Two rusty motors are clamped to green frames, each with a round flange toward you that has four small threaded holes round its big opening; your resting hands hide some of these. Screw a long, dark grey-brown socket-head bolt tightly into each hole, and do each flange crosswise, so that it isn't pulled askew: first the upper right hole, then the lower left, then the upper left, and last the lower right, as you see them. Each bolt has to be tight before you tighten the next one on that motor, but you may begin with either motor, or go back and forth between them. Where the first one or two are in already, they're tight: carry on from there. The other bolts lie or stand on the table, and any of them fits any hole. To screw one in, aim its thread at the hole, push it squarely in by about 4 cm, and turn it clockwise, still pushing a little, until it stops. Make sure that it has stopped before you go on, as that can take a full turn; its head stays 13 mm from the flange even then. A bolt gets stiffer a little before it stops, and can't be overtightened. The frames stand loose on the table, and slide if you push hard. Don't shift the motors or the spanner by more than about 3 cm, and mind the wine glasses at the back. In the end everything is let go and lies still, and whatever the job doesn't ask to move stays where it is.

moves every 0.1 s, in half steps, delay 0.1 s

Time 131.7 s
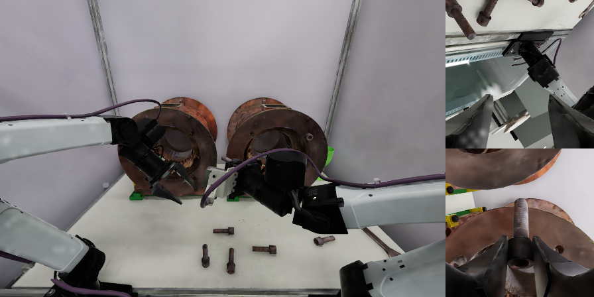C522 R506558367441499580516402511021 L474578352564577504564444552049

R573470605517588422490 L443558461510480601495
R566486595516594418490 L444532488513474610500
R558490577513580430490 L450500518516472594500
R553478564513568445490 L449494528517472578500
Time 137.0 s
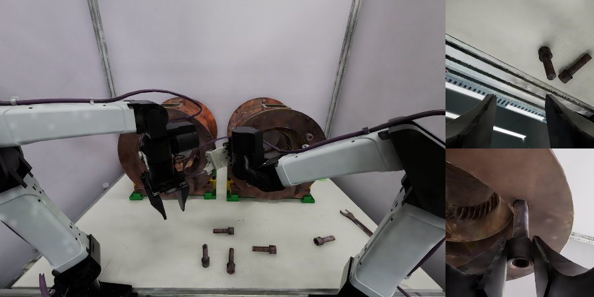C522 R522551396503501600467406502021 L466584345498599515582493557044

R498500514502500501490
R497500516502500504490
R497502516
R498500517
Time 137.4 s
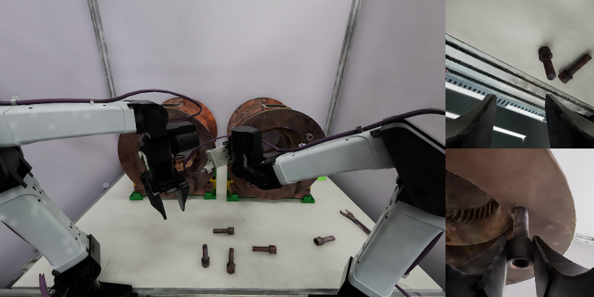C522 R522551398504501600467406502021 L466584345498599515582493557044

R500500516
R500498516
R498500517
R498500514
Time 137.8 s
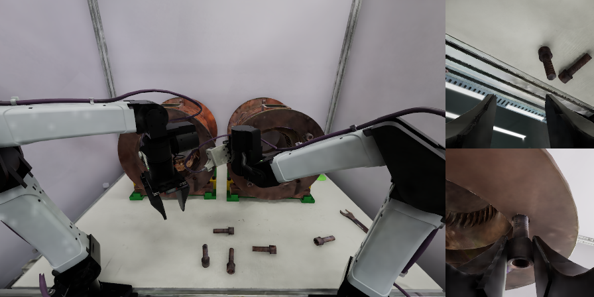C522 R522551401504501600467406502021 L466584345498599515582493557044

R498500514
R500500516
R499498513
R497500516
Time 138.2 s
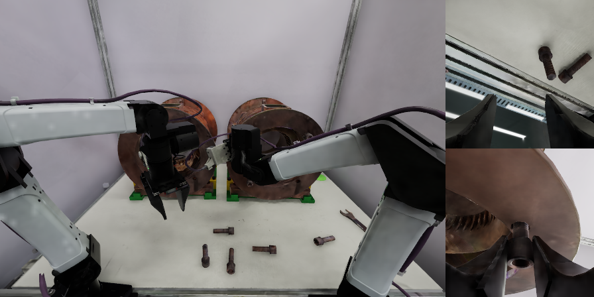C522 R523551403504501600467406502021 L466584345498599515582493557044

R497500516
R500500500500500500490
hold
hold
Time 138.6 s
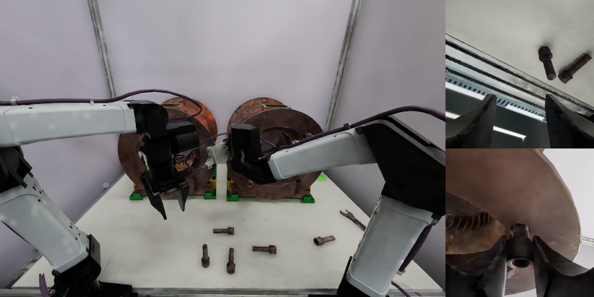C522 R523551404505500600467405502021 L466584345498599515582493557044

R500502497
R500502494
R499502492
R501502493
R498502499499496531490
R497504503500494561490
R495500503502494605490
R495500503501494636490
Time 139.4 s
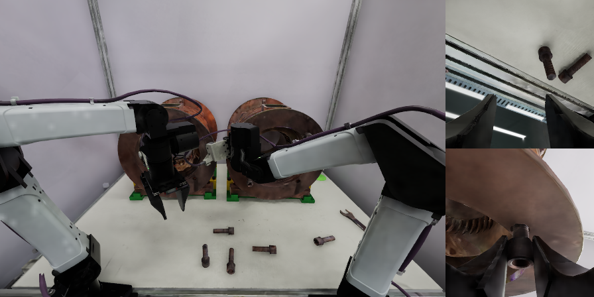C522 R522551404505500600481402501021 L466584345499599515582493557044

R496496502499494653490
R496494502500492662490
R498502499500492664490
R501510496499494666490
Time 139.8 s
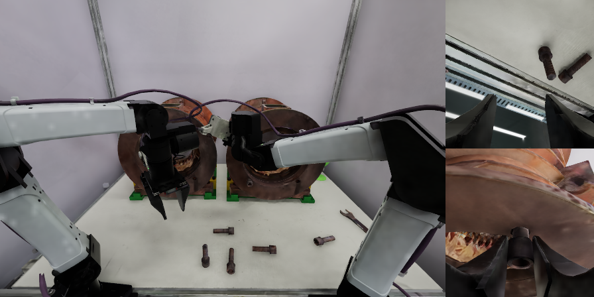C522 R522549404506500600546411498021 L466584345499599515582493557044

R501510496499494669490
R501508496499494669490
R503504497501494670490
R503500497504494673490
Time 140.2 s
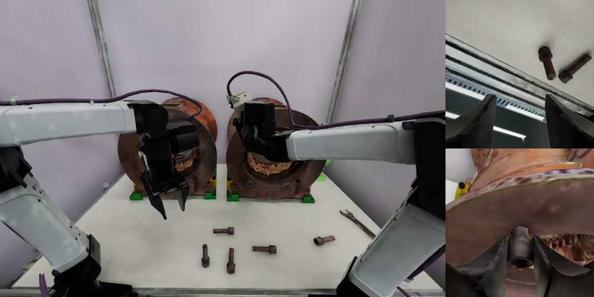C522 R524546404504501600595468496021 L466584345499599515582493557044

R505500497505494674490
R500500500500500500490
R500500500500500500490
R500500500499502480490
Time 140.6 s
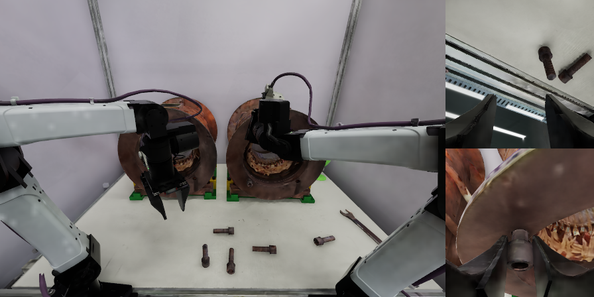C522 R526545405503501600598519497021 L466584345499599515582493557044

R504502501
hold
R500504500501500535490
R497506500502498565490
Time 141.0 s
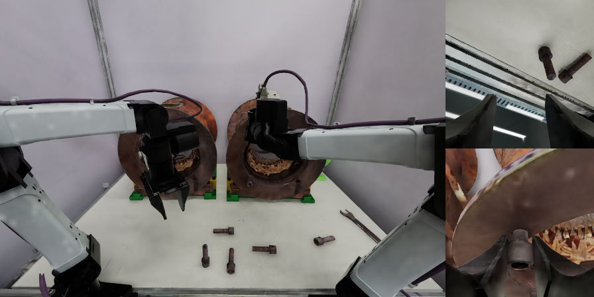C522 R525545405504501600599514496021 L466584345499599515582493557044

R500506500505498610490
R503504500506496643490
R500500500500500500490
R500500500500500500490
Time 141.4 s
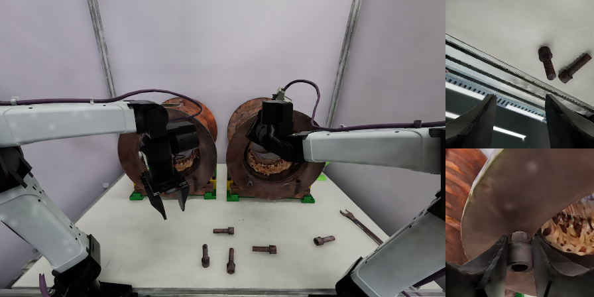C522 R527545405505501600587548495021 L466584345499599515582493557044

R500500500499502480490
R503502500
hold
hold
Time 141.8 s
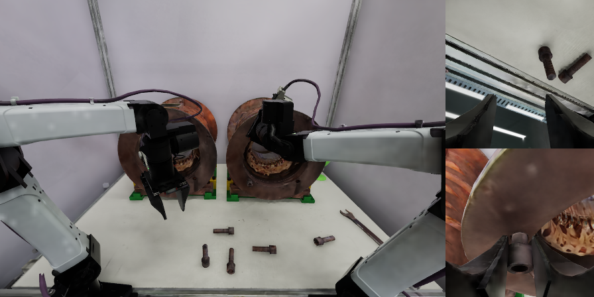C522 R527545405504502600589544495021 L466585345498599515582493557044

R504504501502502523490 L511510496505506504500
R506504502503502545490 L524520494509510508500
R504504501502502544490 L550546488522520517500
R503504500503500537490 L573568489536526523500
R502504501502498525540 L587582491544530528500
R500504500503498521540 L589590498552528529500
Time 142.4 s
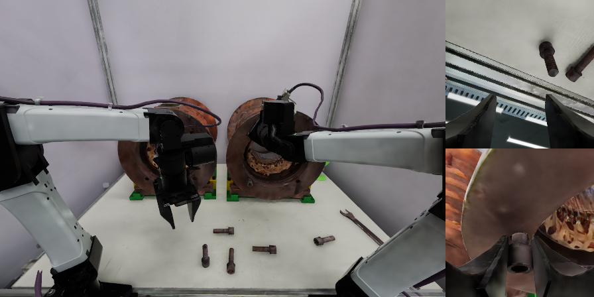C522 R528545405506502600584554494022 L475590340493597522590496543044

R499506486502498515540 L570574508547520522500
R495520466496496507517 L553550515541514514500
R490546436492486493514 L531518522530504502500
R482560411490474484508 L517498523523500498500
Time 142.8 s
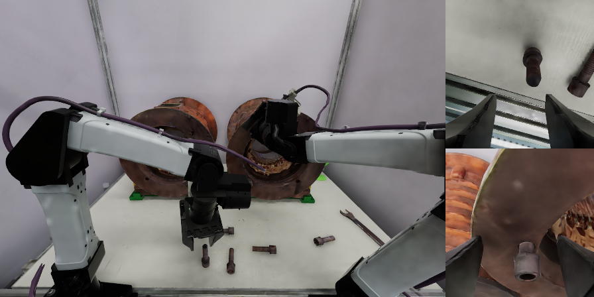C522 R529542404506498600578562497070 L485604337485591539596504529044

R467596395488448465500 L507492522517498496500
R454622394487424451500 L502492515513498498500
R440656395487404439500 L501494511511498499500
R429676396488390434500 L499494510508498499500
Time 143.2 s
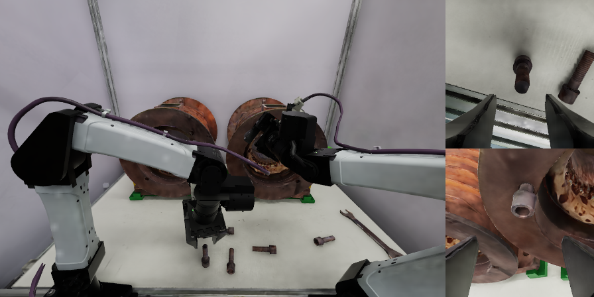C522 R525549390483498599582555515074 L487604339485589543596501530044

R427682395494384437500 L499496507508500499500
R423676388499378446500 L499496504
R432638396503394460500
R441602409507410474500
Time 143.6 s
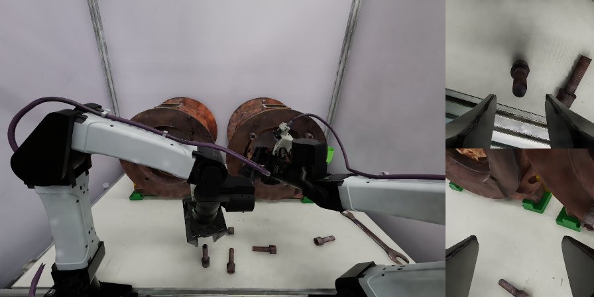C522 R518573378440512579577535553074 L487603340486587546595500530044

R459562435506440484500
R477540456505462491500
R491530474501480493500
R499532480498490493500
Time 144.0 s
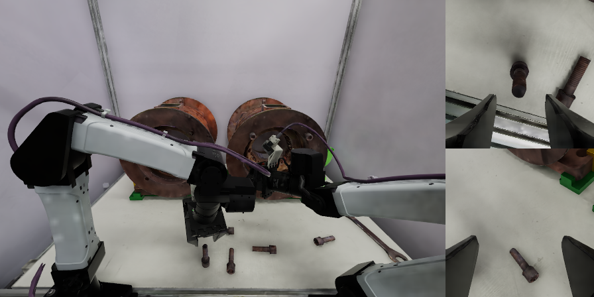C522 R512579370421513560561528574074 L487603340486587547595500530044

R500538484494494492500
R502540486494496492500
R503536487492496493500
R502528491494498495500
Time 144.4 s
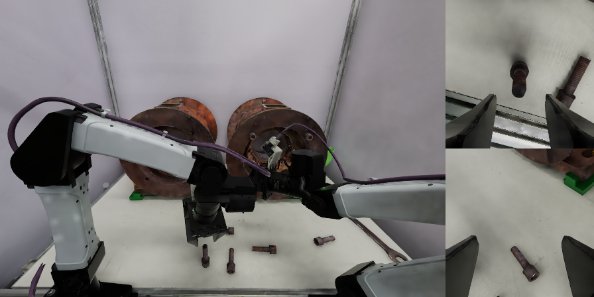C522 R512581369419514557559526576074 L487603340486587547595500530044

R501516496494500498500
R501510498
R501508498
R503506500
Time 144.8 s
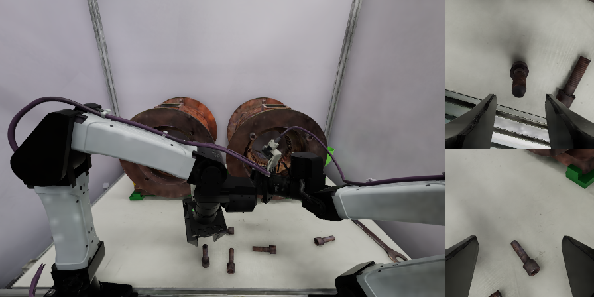C522 R512583368419515557558526577074 L487603340486587547595500530044

R501504498
R502502501
hold
hold
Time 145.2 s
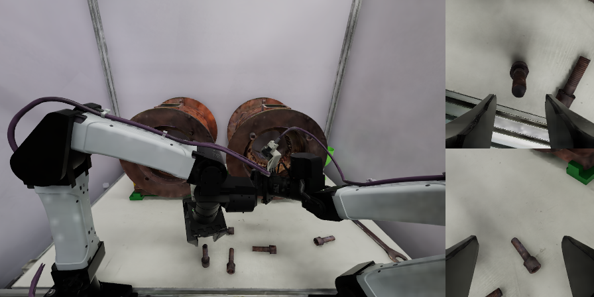C522 R512583368419517556559527576074 L487603340486587547595499530044

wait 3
L499514502
L497526503
L497540503
L500548506
L505548504
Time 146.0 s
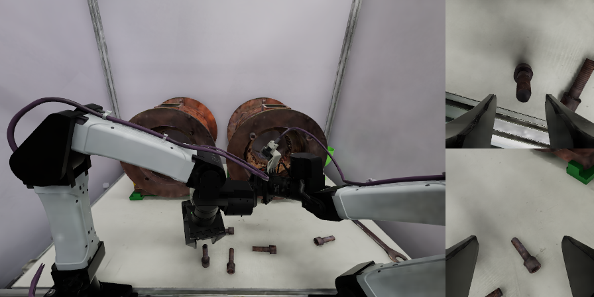C522 R512584368419517556559527576074 L486606340485587547595501530044

L509546502
L507540501
L506534502
L506522502
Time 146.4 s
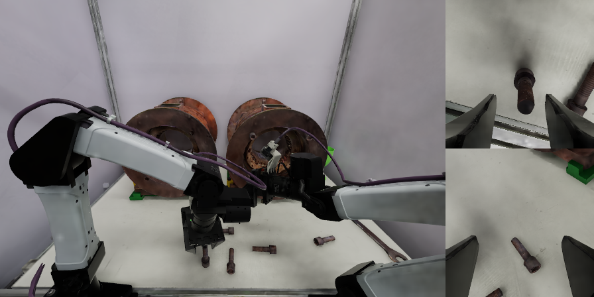C522 R512584368419517556559527576074 L486610340486587547595499530044

L507512504
L506510502
L506510502
L506510502
L506510502
L506510502
L506510502
L506510502499498502460
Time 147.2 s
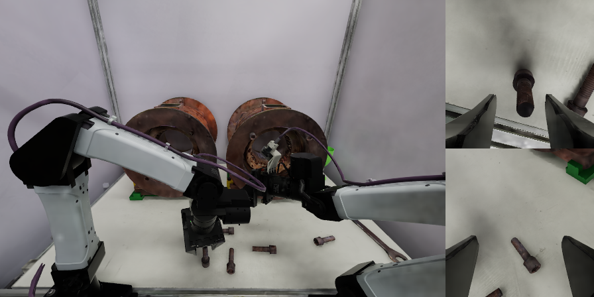C522 R512584368419517557559527576074 L486611340486587547595499530044

L506508502499500502460
L507502501498500499470
L504500501498500499487
L504500501498500499487
